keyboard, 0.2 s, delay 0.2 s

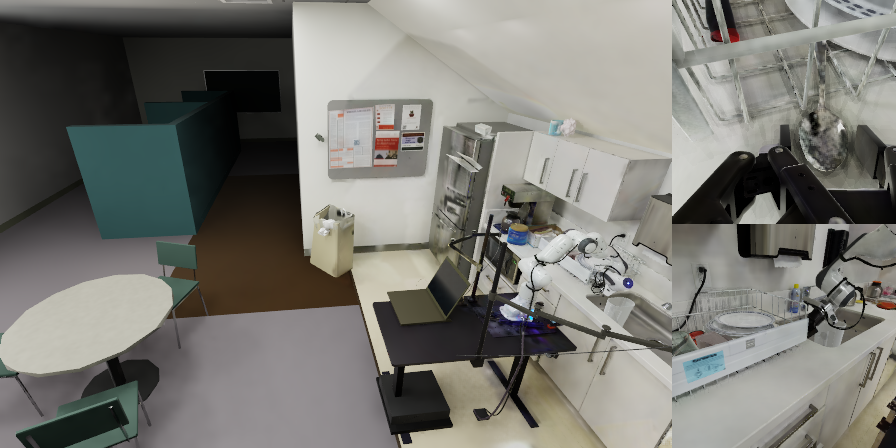R 1935 1530 2143, 14 62 77, 98 0 -18, 52. Camera 1689, 0 43 90, 100 0 0

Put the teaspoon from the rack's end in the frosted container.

> s1 x52
